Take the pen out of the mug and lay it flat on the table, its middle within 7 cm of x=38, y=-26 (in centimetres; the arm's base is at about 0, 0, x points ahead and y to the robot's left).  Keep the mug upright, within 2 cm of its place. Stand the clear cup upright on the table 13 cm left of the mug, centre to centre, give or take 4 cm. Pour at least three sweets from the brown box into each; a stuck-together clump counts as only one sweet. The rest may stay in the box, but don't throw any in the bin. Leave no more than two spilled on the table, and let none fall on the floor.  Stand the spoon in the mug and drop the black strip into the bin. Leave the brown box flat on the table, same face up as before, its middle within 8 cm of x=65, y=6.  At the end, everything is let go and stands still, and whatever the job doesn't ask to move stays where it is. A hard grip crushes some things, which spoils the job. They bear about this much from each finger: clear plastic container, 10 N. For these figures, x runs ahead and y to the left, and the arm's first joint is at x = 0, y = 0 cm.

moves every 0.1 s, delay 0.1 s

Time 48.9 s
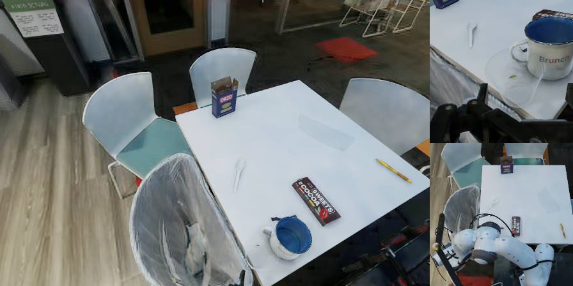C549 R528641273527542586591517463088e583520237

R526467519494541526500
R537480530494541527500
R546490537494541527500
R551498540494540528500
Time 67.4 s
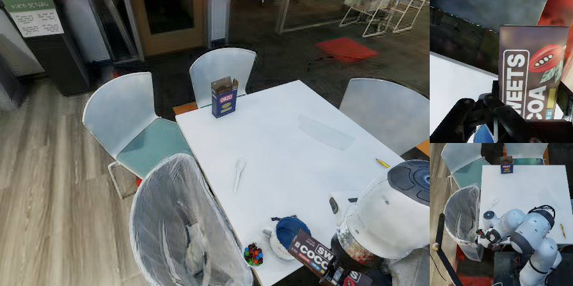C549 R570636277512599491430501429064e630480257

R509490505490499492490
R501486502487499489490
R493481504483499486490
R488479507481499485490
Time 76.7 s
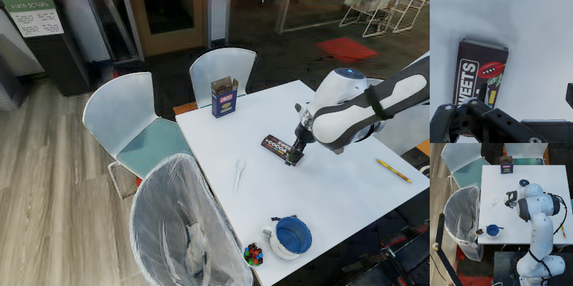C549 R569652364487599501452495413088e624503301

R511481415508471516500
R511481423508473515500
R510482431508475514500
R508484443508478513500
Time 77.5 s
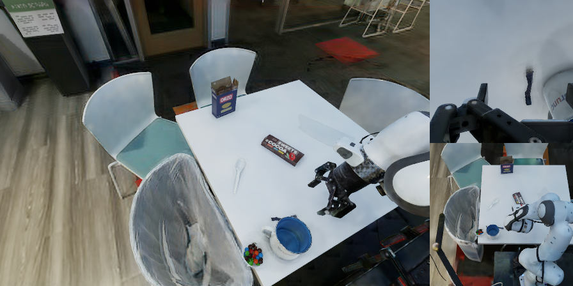C549 R575647319464593495501495400088e650495300

R490490490505494508500
R488491498504496507500
R488492503504498506500
R488492507504499506500
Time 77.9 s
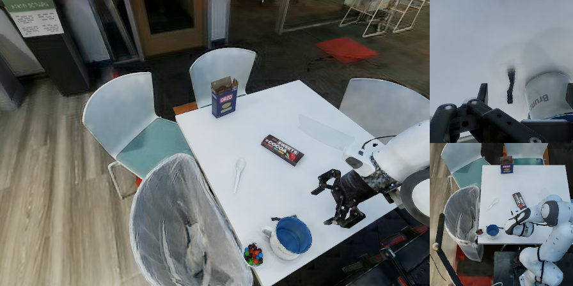C549 R575646315462592494507497400088e653495301

R488492509503500505500
R488492509503500505500
R488492509503500505500
R490494508502501505500
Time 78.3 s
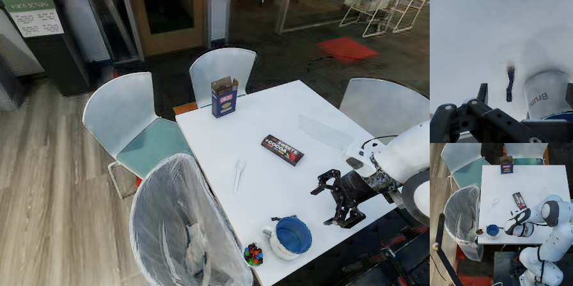C549 R574645315460592496508499400088e653495301

R493496506501501503500
R495498503
R497499502
R497499501
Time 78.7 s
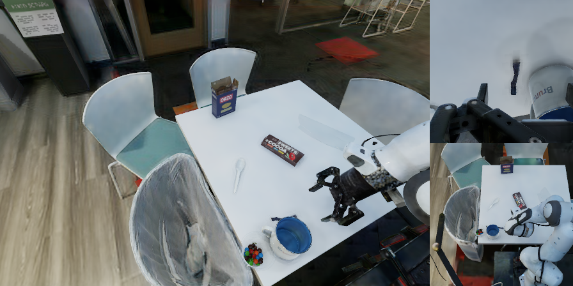C549 R573644317458591497507500400088e655496302

R498500501
hold
hold
hold
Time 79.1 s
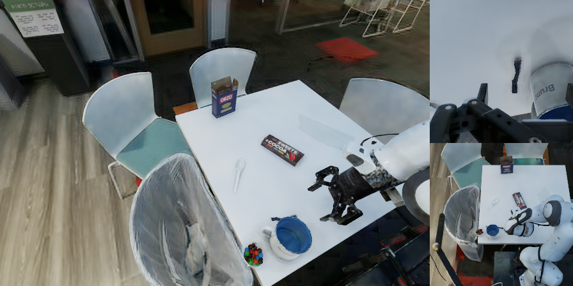C549 R572644317457590497507500400088e655496302

hold
R498505499500500500460
R496509499500500500460
R491521499500500501460
R486532500500500503460
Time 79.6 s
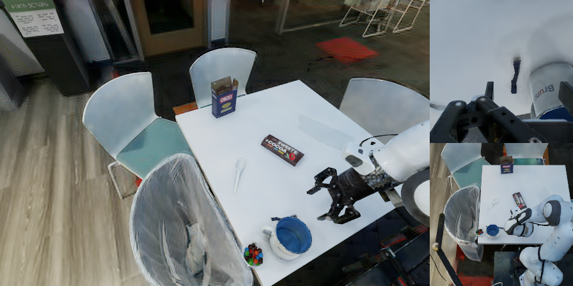C549 R572645317458590497508500400071e654498304

R482540499500499503462
R480544499499499503472
R482542500500498502482
R483538501500499502491
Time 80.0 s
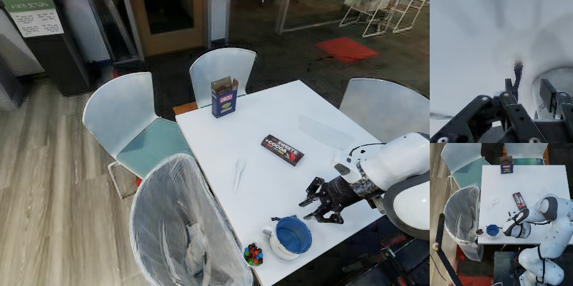C549 R566655316456590496507499400028e648507312

R488529502
R492522503
R497514503
R500509504
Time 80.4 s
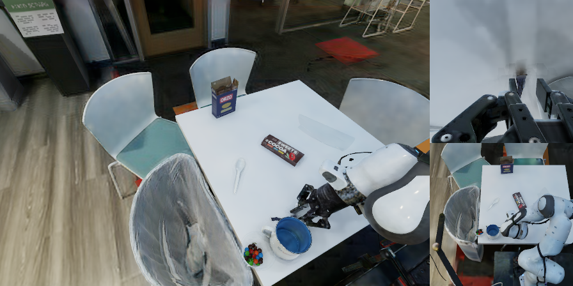C549 R563661315454589495506498400028e644514317

R501505503502498500500
R502504503503498499500
R503503502503498499500
R503503502502498499500
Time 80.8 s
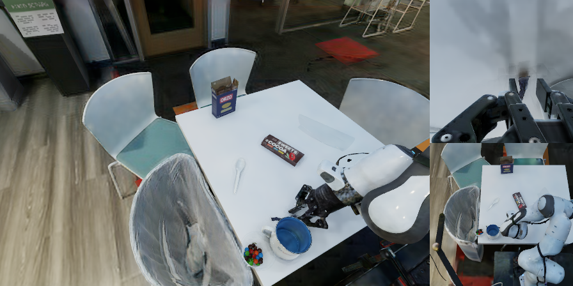C549 R562662316454589495507498400028e644516318

R503503501
R502502501
R502501501
hold
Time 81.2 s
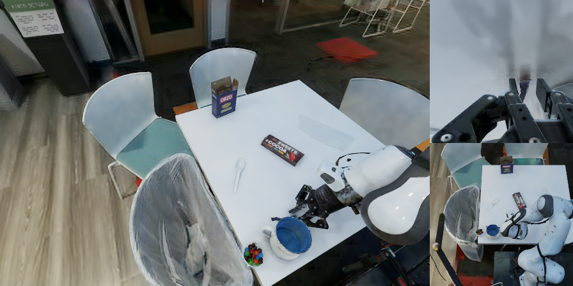C549 R563663316455589496508500400028e643516317

hold
hold
R500500500500500500472
R500500500500500500472
